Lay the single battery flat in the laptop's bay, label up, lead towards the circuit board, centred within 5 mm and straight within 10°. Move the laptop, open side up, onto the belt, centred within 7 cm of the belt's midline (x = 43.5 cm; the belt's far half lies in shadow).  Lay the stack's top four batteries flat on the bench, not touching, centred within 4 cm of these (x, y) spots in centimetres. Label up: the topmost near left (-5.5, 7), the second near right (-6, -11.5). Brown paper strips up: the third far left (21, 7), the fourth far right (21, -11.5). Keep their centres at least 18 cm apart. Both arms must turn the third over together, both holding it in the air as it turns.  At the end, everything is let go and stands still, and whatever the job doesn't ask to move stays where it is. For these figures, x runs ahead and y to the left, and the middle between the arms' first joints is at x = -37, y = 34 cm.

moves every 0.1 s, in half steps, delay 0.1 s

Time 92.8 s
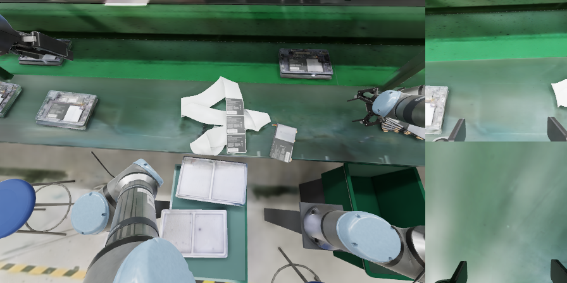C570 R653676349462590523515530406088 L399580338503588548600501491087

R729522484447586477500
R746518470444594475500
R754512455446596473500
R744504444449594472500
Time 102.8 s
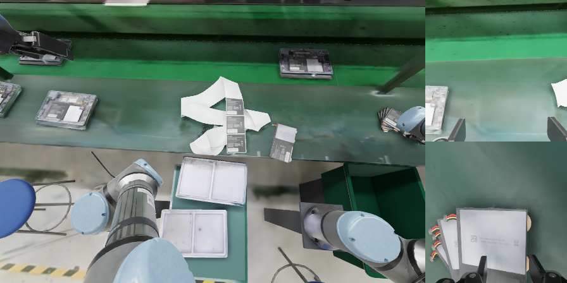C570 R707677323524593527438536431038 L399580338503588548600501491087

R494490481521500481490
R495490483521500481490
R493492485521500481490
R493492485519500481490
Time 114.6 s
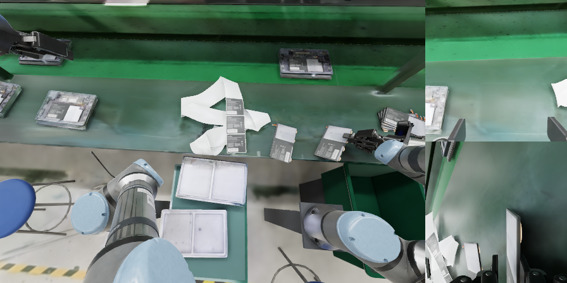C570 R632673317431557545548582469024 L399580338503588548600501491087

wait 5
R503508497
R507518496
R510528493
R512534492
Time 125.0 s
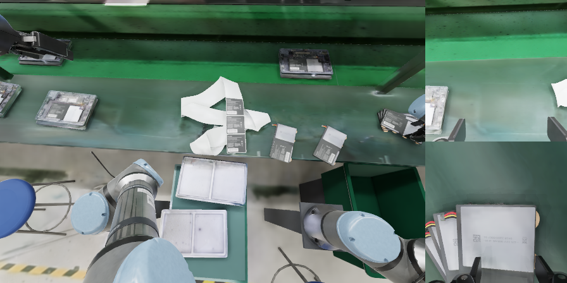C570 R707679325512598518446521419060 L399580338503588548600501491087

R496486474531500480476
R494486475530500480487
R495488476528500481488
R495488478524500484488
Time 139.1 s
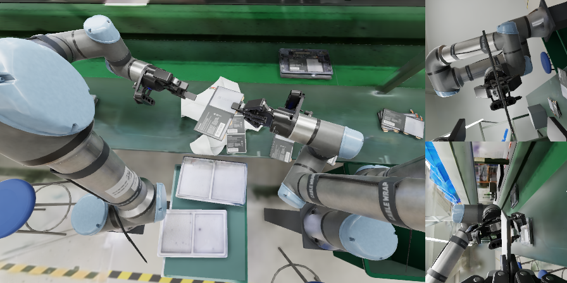C570 R511613321410511543509599495005 L484615332590495456513598515087

L528510502454502508500
L518506503470502505500
L511504501484500503500
L505502503492500502500
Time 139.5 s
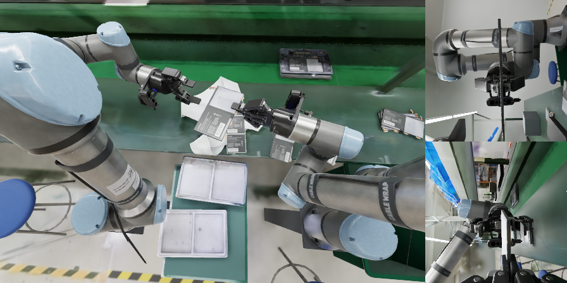C570 R511613321410511543509599495005 L487616332590490457510599497087

hold
hold
hold
hold
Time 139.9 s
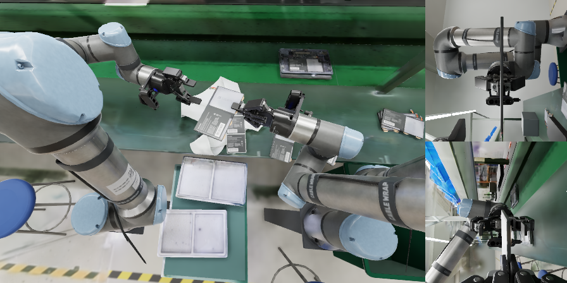C570 R511613321410511543509599495005 L487616332590490457509599496087

L509498495500500500485
L516498491500500500485
L516498491500500500485
L519496488
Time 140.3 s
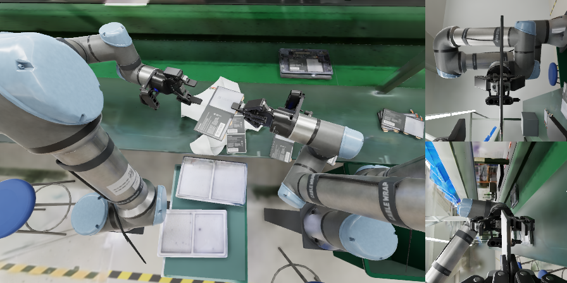C570 R511613321410511543509599495005 L488616332590490457509599495077

L521494485500500500480
L521494485502500499485
L521494485502500499473
L521494485502500499473
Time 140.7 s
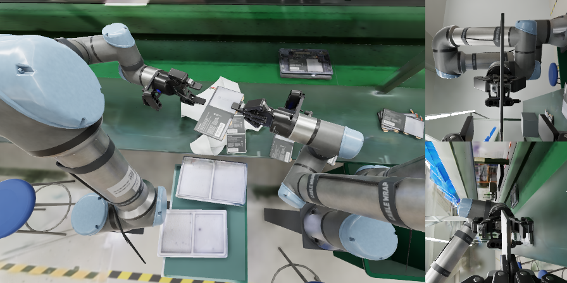C570 R511613321410511543509599495005 L490615331590490457509599495062

L519494488500500500483
L517494488500500500488
L514496490
L512496490500500500492
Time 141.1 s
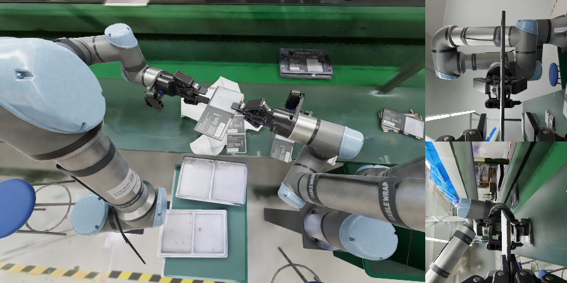C570 R511613321410511543509599495005 L493615329590490457509599495045

L510496493500500500492
L510496493502500499492
L510496493
L510496493
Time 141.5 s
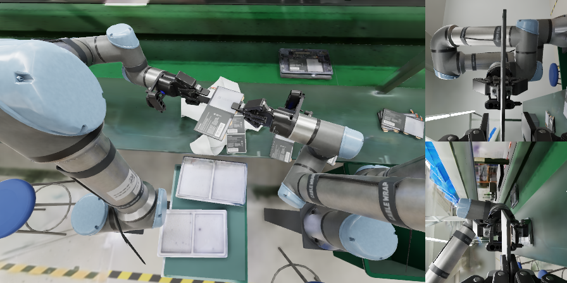C570 R511613321410511543509599495005 L494615329590490457509599495037

L510496493
L508498493
L506498494499500498492
L506498494499500498492
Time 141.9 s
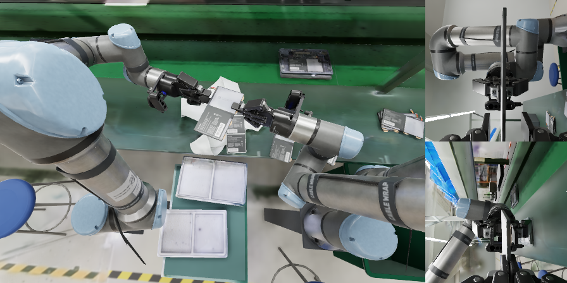C570 R511613321410511543509599495005 L495615328590490457509599496037

L506498494500500500492
L506498494
L506498494
L506498494
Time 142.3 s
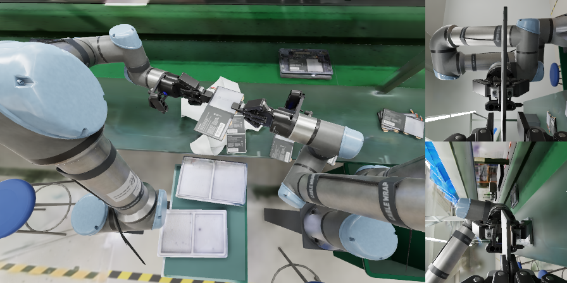C570 R511613321410511543509599495005 L496615328590490457509599495029

L506498494
L506498494
L506498494
L507498496
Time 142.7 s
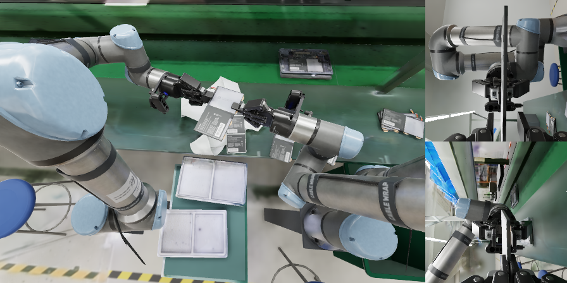C570 R511613321410511543509599495005 L497614327590490457509599495029

L505498496
L503498497500500500471
L501498498499500498471
L499498498499500498471
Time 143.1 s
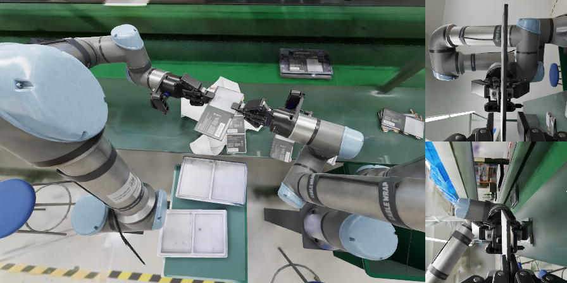C570 R511613321410511543509599495005 L497614327590490457509599495029

hold
L499500498500500500482
L500500500500500500495
L500500500500500500495
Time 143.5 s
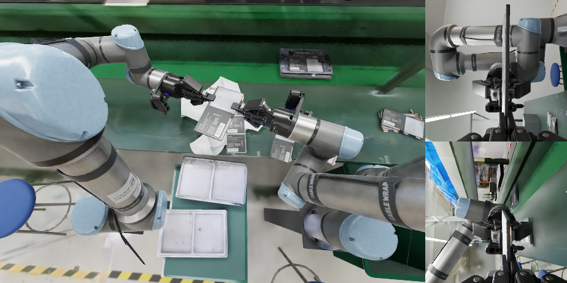C570 R511613321410511543509599495005 L497614327590489457510599495005

L500500500500500500495
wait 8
R500500500515498493495 L500500500515498493495
R500500500529496487495 L500500500529496487495
R500500500557494474495 L500500500557494474495
R500500500581490463495 L500500500581490463495
R500500500609488448495 L500500500607488448495
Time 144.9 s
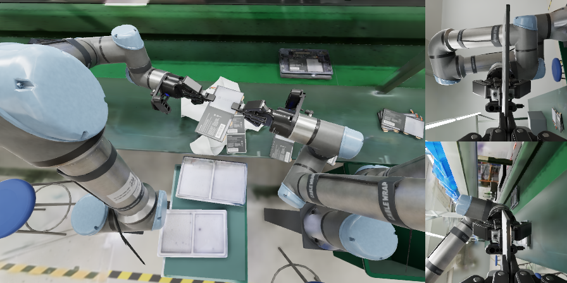C570 R511613321410510543516598511005 L497614327590489457517598511005

R500500500631486437495 L500500500631484437495
R500500500646484430495 L500500500646484430495
R500500500655482425495 L500500500655482425495
R500500500659482424495 L500500500659482424495
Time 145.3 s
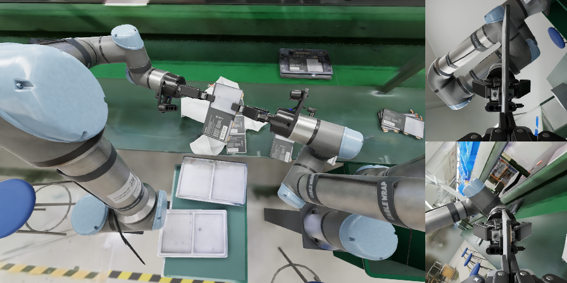C570 R511613321410510543537570561005 L498614327590489457537570560005

R500500500662480421495 L500500500662482423495
R500500500664480420495 L500500500664480422495
R500502500668480419495 L500500500666480420495
R500502500670480419495 L498500501670480419495
